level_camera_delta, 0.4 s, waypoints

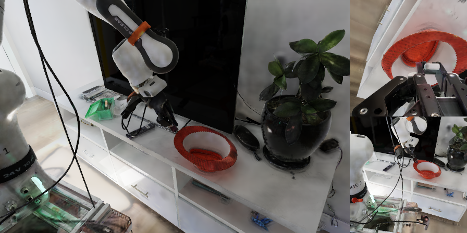R -44 491 700, 42 91 -1, 11 -4 99, 22. Camera 685, -4 54 84, 100 8 0

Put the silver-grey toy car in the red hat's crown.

R585554505496502504478
